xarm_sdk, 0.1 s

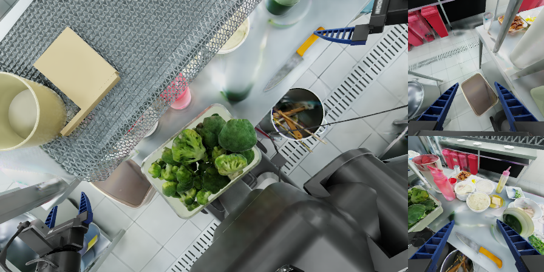R 234 -509 289, 70 40 -59, 49 -87 0, 102. L 401 303 161, 66 -27 -70, -37 -93 1, 86. Camera 255 -118 752, -2 1 -100, -74 -67 1
right.set_servo_cartesian([234.1, -509.2, 288.8, -179.9, -54.0, 29.6])
right.set_gripper_position(850)
left.set_servo_cartesian([401.2, 303.5, 160.8, 179.5, -45.3, -21.4])
left.set_gripper_position(715)

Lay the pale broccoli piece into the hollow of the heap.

left.set_servo_cartesian([368.1, 290.1, 167.8, 180.7, -37.6, -29.2])
left.set_gripper_position(711)
